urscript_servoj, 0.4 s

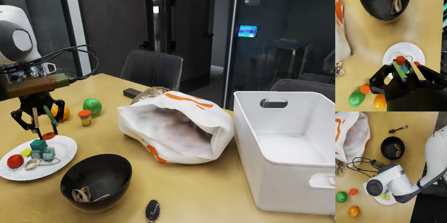R joints 22 3 4 -122 -6 121 -33, 481 215 104, -6 -9 -99, -88 48 0, 35. Camera 109 -335 447, 82 34 -45, 37 -93 -3
servoj([0.3850, 0.0584, 0.0623, -2.1236, -0.1075, 2.1074, -0.5673])
rq_move(151)

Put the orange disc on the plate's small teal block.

servoj([0.3975, 0.1544, 0.0849, -2.0619, -0.1075, 2.1114, -0.6671])
rq_move(254)
